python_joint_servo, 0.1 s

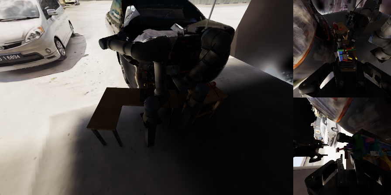R joints -10 -88 -146 23 49 95, 376 130 849, 75 53 -40, -16 -44 -88, 29. L joints -62 -98 -85 -124 64 -210, 456 216 910, -28 -64 -71, -91 41 0, 49. Camera -509 482 1448, 66 -24 -71, -35 -94 0
right.servo_j([-0.172, -1.541, -2.556, 0.410, 0.859, 1.659])
right.gripper.move(0.029)
left.servo_j([-1.076, -1.719, -1.492, -2.165, 1.124, -3.663])
left.gripper.move(0.049)

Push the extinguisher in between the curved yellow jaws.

right.servo_j([-0.058, -1.346, -2.633, 0.236, 0.764, 1.743])
